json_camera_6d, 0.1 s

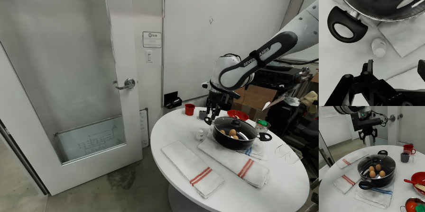R 303 62 770, -4 88 47, 4 47 -88, 66. Camera 602, 2 -88 -47
{"arm": {"position": [0.303, 0.062, 0.770], "rotation": [0.998, 0.012, 0.056, 0.044, 0.471, -0.881], "gripper": 0.066}}

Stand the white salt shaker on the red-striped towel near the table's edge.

{"arm": {"position": [0.280, 0.089, 0.797], "rotation": [0.995, -0.028, 0.093, 0.096, 0.464, -0.881], "gripper": 0.066}}
